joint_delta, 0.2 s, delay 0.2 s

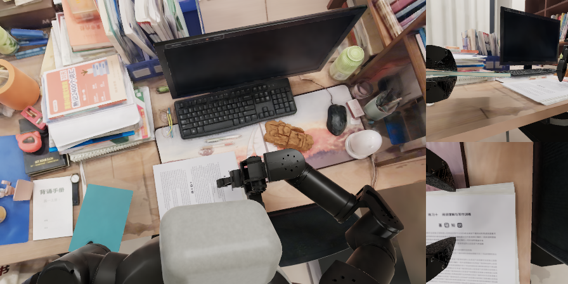R joints -38 -37 69 -104 53 -48 68, 255 -44 15, -7 22 -97, -31 92 23, 72. L joints 79 45 -12 -89 -56 8 83, -18 374 101, 96 -23 -16, -16 3 -99, 6. Camera 154 7 1118, 21 3 -98, 16 -99 0

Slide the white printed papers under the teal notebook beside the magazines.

R522574505512504523551499 L500500500500500500500494
